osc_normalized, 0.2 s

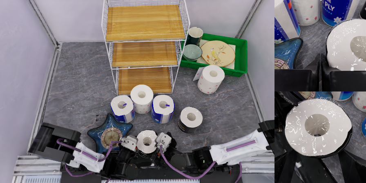R 53 -21 78, 54 75 -39, 82 -58 2, 80. L 102 61 60, 90 -41 -17, -42 -91 1, 0. Camera -155 24 956, 49 3 -87, 0 -100 -3

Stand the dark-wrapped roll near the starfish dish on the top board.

[-0.003, 0.013, 0.081, 0.009, -0.005, 0.017, -0.89, -0.003, -0.023, 0.066, 0.015, 0.004, -0.024, 1.00]
